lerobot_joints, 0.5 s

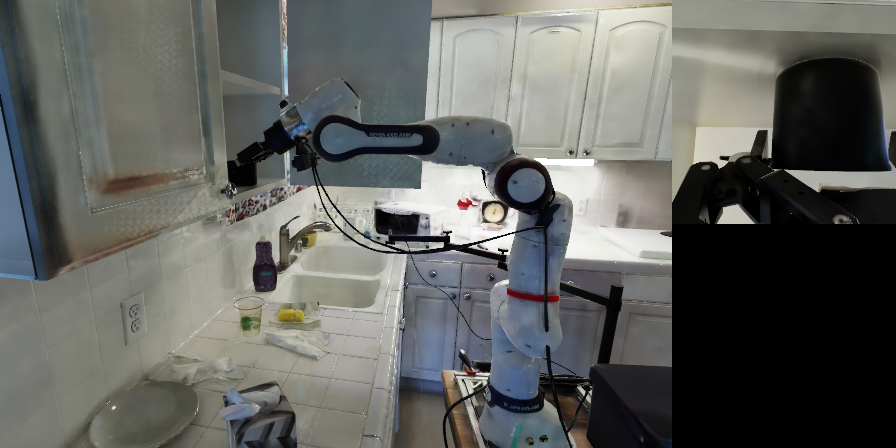R joints -3 -6 -3 -95 2 147 -2, 704 -79 741, 84 -8 -54, 10 100 0, 84. Camera 374 864 826, 8 -97 -23, -100 -8 0
{"j1.pos": -3.1, "j2.pos": -6.0, "j3.pos": -3.5, "j4.pos": -95.1, "j5.pos": 1.8, "j6.pos": 147.1, "j7.pos": -2.1, "grip.pos": 100}

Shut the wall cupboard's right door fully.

{"j1.pos": -3.9, "j2.pos": -25.6, "j3.pos": -2.3, "j4.pos": -111.3, "j5.pos": 0.4, "j6.pos": 143.7, "j7.pos": -1.1, "grip.pos": 100}
